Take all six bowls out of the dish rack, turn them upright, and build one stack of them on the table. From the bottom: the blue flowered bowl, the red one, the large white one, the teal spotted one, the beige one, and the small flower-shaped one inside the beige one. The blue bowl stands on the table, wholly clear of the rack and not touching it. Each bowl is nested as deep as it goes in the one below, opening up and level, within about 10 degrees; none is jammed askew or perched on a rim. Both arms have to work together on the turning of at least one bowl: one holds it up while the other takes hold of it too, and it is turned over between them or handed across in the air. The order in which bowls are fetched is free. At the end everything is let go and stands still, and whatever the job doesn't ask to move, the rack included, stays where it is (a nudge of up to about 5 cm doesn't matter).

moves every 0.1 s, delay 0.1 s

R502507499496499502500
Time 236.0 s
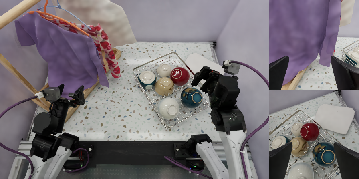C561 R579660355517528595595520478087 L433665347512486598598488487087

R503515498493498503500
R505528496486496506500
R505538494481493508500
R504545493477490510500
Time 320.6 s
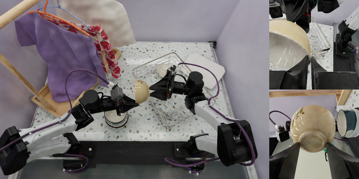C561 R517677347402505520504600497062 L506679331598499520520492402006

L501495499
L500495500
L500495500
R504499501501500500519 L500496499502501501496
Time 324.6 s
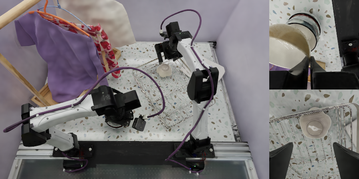C561 R547706411488592539596500528084 L479689317516598511468515407005

R507517495495501496500 L475500501503501512496
R507516495495501496500 L475500501503501512496
R506517495495501496500 L475500501503501512496
R506517495495501496500 L475500501503501512496
R506516495495501496500 L475500500502500512496
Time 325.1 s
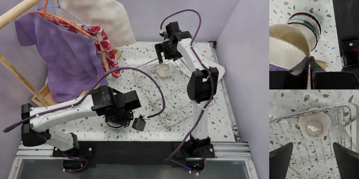C561 R547706411489592538596499528084 L479689318515598512468516407005

R505513495495500497500 L477500499501500511496
R504508494496500498500 L482500498500500508496
R502504494 L487500498499500506496
R502500495 L492500498499500504496
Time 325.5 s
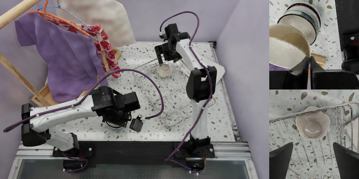C561 R548710411492593536596498528084 L474689318508599514467516407005

R501500497 L496500498
R501500497
R500499499
L502500500
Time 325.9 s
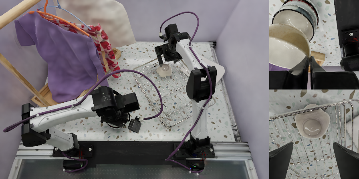C561 R548710410493594534596497528084 L472689318505599513466514407005

L502500500
L502500500
L502500500
L502500500
L502500500
L502500500
L502500500
R499502501501501500500 L502503501
R499506501502501501500 L502507502500500500496
R499514501503502501500 L502514503501500501496
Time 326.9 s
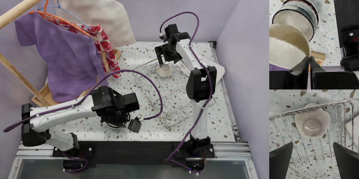C561 R549711410493594534596497528084 L472689318505599513466514407005

R498520502504503501500 L501521504501500502496
R497515505507504501500 L502526504
R496507510510505502500 L503527505
R495496512511504502500 L504519506
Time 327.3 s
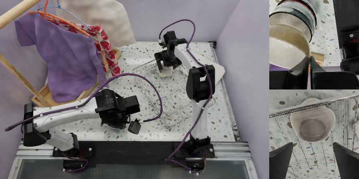C561 R549722407494595529596497527084 L471695317501599512466512407005

R495490513511504503500 L505516506503500498496
R495486513510503502500 L505514505503500498496
R495487511509503502500 L504515505502500498496
R496489508508502502500 L502514504
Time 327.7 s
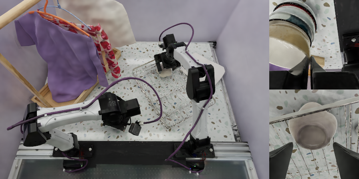C561 R549725408494594533597497525084 L472701318501599513465512407005

R497492506507502502500 L503511504
R497491505506502501500 L503509504
R497490507507502502500 L502508503
R497490508507502502500 L502507503
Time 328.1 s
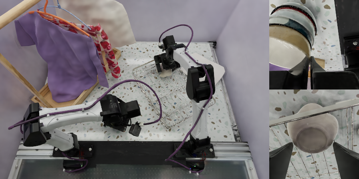C561 R549728408494594533597497525084 L472704318501599513465513407005

R497491507506502502500 L502507502
R497490506506502501500 L502506502
R497489507506502501500 L502506502
R497490506505502501500 L502506502
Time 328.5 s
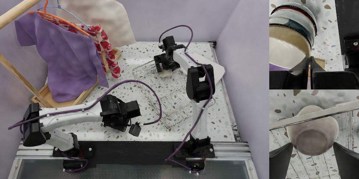C561 R549729409494594534597497524084 L472704318501599514465513407005

R497489505505501501500 L502506502
R497489505505501501500 L502506502
R497489505505501501500 L502506502
R497489504505501501500 L503505501
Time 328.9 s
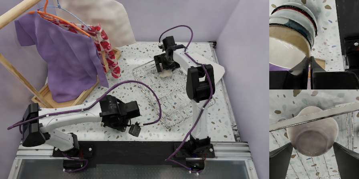C561 R549729409494594535597497524084 L472705318502599514465514407005

R498489503504501501500 L503505501
R498489503504501501500 L503505501
R498491503503501501500 L503505501
R499496502 L503505501
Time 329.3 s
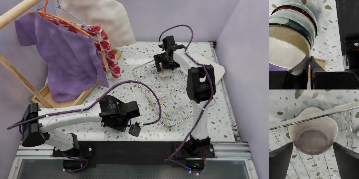C561 R548726410494592538597497524084 L472705318502599515465514407005

L503505501
R501503499 L503505501
R501503499 L503505501
R501503499 L503505501
R501503499 L503505501
R501503499 L503505501
R501503499 L503505501
R501503499 L503505501
R501503499 L503505501
R501503499 L503505501
R501503499 L503505501500500500515
R501504498 L503505501500500500515
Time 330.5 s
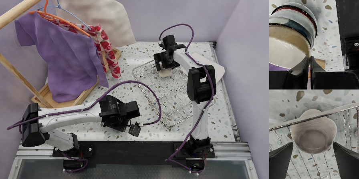C561 R548725410494592540597497523084 L472705318502599515465514407005

R501504498499500500495 L503504501500500500513
R502505497499500500495
R502505497499500500490 L498498499
R501505498499500500493 L497496498
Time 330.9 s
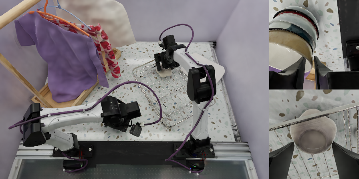C561 R548725410494592539597496523079 L473706319503599515465515407018

R499504498499500501460 L497487497
R499504498499499501460 L497479496
R500503497499500501460 L499472497499499498500
R500502496 L500469498499498495500
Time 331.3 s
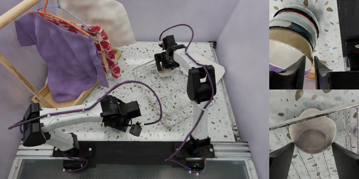C561 R548726410494592539597496523079 L473704319503599515465515408018

R500500494 L502473499498496490500
R500498491 L505475500498496485500
R500496489 L509476502497494479540
R500495487 L515477504498493474540
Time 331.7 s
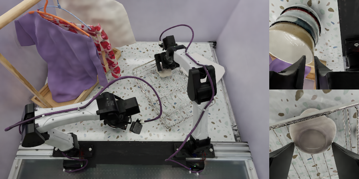C561 R548726410494591540597496523078 L474699319509598515468517407024

R501491486 L520479504497494471530
R501488485 L522483504497495471500
R500476483497500500460 L522486503496495471500
R498465483498500500460 L524486503496495471500
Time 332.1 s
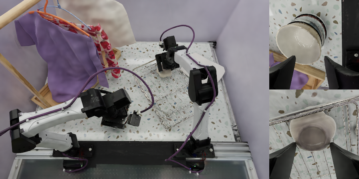C561 R549724408494591540597496523068 L477695322530594516479523405060

R496454483498500501460 L525485503496495471500
R493447486499500502460 L526483503497496472500
R491445492501500503470 L524484502497497475500
R488443487502500507485 L524483502497497474500
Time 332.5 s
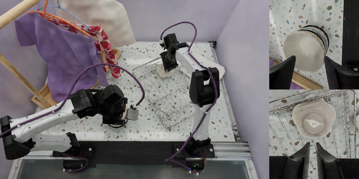C561 R549717404495593537597497523007 L481694324549586517490524404060

R486446480501500511500 L525481503497496472500
R483453471499501517500 L526479504497495470500
R479457468499501522500 L527476505497495468500
R477464464498502527500 L529474505498495467500
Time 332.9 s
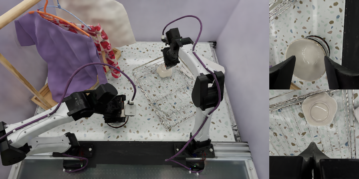C561 R546705399487592537598505522000 L485693325563575518500524403060

R476473460496502529500 L529473506498496467500
R476476462496502531500 L529470506498496466500
R475475467497502532500 L529468507499496465500
R472472470499502534500 L528466507499496465500
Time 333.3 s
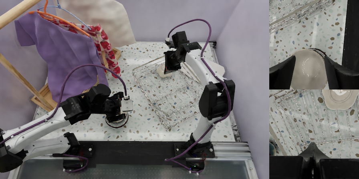C561 R541700386467589533594528517000 L490692327578559522512520403060

R471469471500502534500 L528465506500496465500
R471468471500502534500 L527462507500496465500
R472467472500502534500 L526461508500496465500
R472467472500502535500 L525459508501496464500
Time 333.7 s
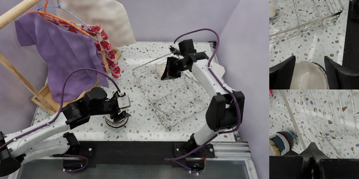C561 R535696374446578531584554511000 L496690329588540526523513404060

R473467472500502535500 L524457509501496464500
R473465472500501535500 L521457507502497466500
R474463472501501535500 L519458507502497469500
R475462473501501534500 L515462505503497474500
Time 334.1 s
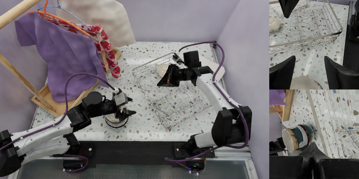C561 R529693363427561532565575505000 L501687332593518531530505405060

R475463472501501534500 L511466504503498479500
R475461472501500534500 L507469503503498483500
R475461471501500534500 L505473500503500487500
R475460471501499533500 L503479499502500490500
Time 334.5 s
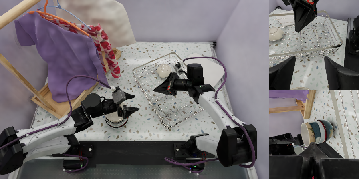C561 R524689354415540536542591498000 L504682334594505534534501406060

R476459472502499532500 L503484498501501493500
R483463483504498524500 L502487497501501494500
R484465488504499520500 L502488497501501495500
R485468491505500517500 L502489498501501495500
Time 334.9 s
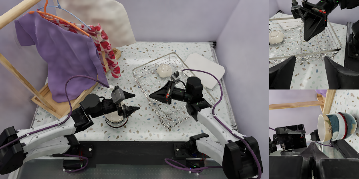C561 R518684345408518536518598495000 L504680334594501534534501406060

R487476492504500513500 L501492498501501497500
R487481495504501509500 L501495499
R488481502505502507500
R489485502505502505500
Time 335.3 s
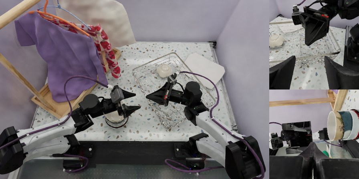C561 R514681342407508535507600495000 L505678334594497534534500406060

R490490503504502503500
R491494505503502502500
R489496505
R490496505
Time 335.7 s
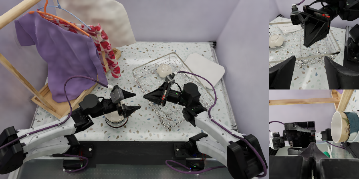C561 R511679341406506535505600497000 L505678334594497534534500406060

R490494505502501501500
R490493505503502502500
R492492505503501502500
R494490505504501502500
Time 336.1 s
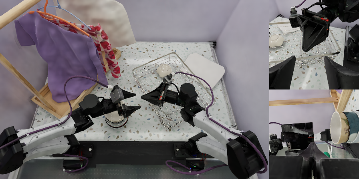C561 R508680341406507535506600496000 L505678334594497534534500406060

R497490505504501502500
R497490505504501502500
R497490504504501502500
R497490504504501502500
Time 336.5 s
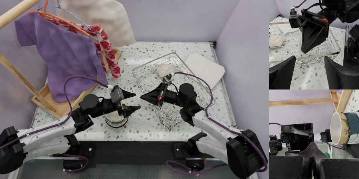C561 R508680341407506535505600496000 L505678334594497534534500406060

R497491504503501502500
R498491503
R499492503
R499493502
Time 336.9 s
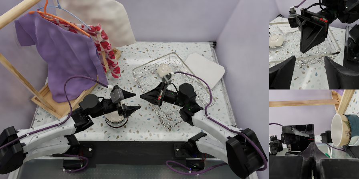C561 R507679342407505536504600497000 L505678334594497534534500406060

R499495501
hold
hold
hold
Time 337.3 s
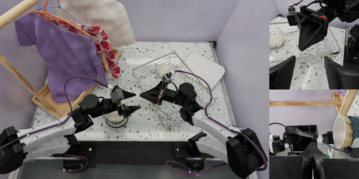C561 R507678342407503536503600499000 L505678334594497534534500406060

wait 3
R504504506500499495500
R507507512501499491500
R514513523501497483500
R520523529501496477500
R516525519499495480500
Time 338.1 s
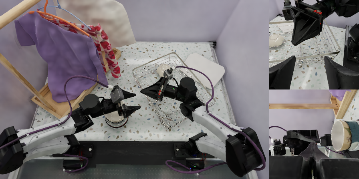C561 R509676348408509538510599502000 L505678334594498534534500406060

R517532514498493478500
R519535512498492475500
R517528510498493480500
R520527514499493479540
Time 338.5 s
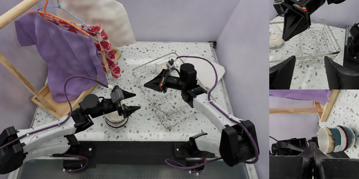C561 R513680358411527537530595504000 L505678334594498534534500406060

R521531512498492477540
R518526509497493481540
R521526513498494479540
R525530513498494477540
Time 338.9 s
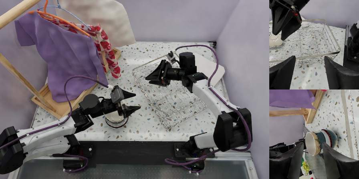C561 R517684366416542534547588507048 L505678334594498534534500406060

R521524512498496481531
R525526515498496479509
R527529514498496476500
R522522512498496481500
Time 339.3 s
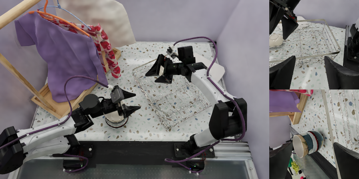C561 R522689373424557532562578510086 L505678334594498534534500406060

R525524515498496478500
R528526515497496476500
R524521512497497481500
R527523515498497479500
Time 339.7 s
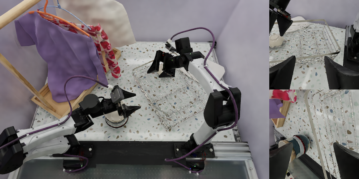C561 R526693382436570532576564514086 L505678334594497534534500406060

R530526514497497476500
R526519512497497481500
R527521515497497479500
R530523514496497476500
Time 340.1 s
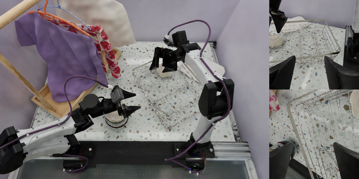C561 R531697390449580532586548517086 L505678334594497534534500406060

R525518510497497481500
R526521513497497478500
R529522511496496477500
R524517511497497480500
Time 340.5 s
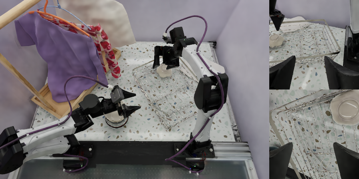C561 R537701398464587533593531518086 L505678334594497534534500406060

R523519509496496480500
R521519503495496481500
R520515506496496482500
R516513500495497487500
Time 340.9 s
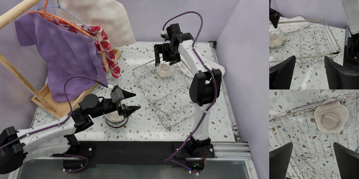C561 R541705405478591534597515521086 L505678334594497534534500406060

R516512497495498488500
R514511496495498489500
R513511498495498490500
R511511498495498490500
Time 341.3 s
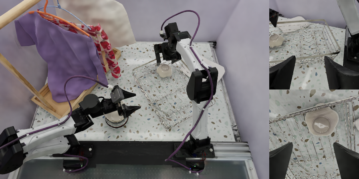C561 R544707409487593535597505522086 L505678334594497534534500406060

R510511494495498492500
R509510492495498493500
R509510492495498493500
R509511494495498494500
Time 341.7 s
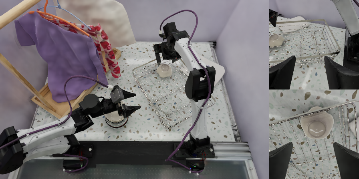C561 R546708411492593535597500522086 L505678334594497534534500406060

R507512493495498495500
R506511491494498496500
R505508490495499497500
R505507490495499497500
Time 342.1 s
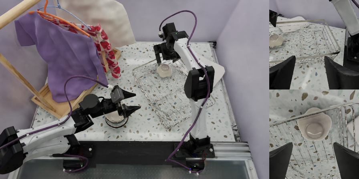C561 R547710412494594535597497523086 L505678334594497534534500406060

R505507490495499497500
R504507490495499498500
R504507490495499498500
R503507490495499498500
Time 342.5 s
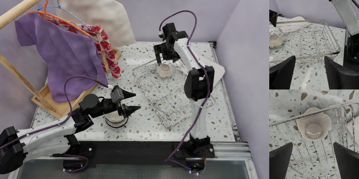C561 R547710411495594535597497523086 L505678334594497534534500406060

R503507492496499498500
R502506493496499499500
R502505496
R501504497
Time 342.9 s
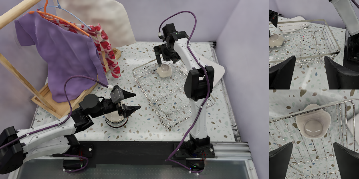C561 R548711410496595532597496524086 L505678334594497534534500406060

R501502499
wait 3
R500503501
R500507501
R500515500501501501500
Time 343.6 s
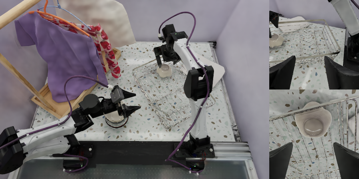C561 R548712409497595530597496525086 L505678334594497534534500406060

R500520502
R499519505504501502500
R498511510507501503500
R497502512508501503500
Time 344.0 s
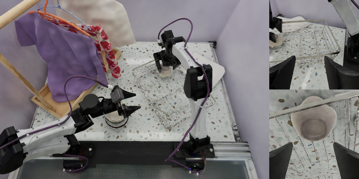C561 R549722406498597524597496525086 L505678334594497534534500406060

R497497512508501503500
R497494513508501503500
R497493511507501503500
R498494509506501503500
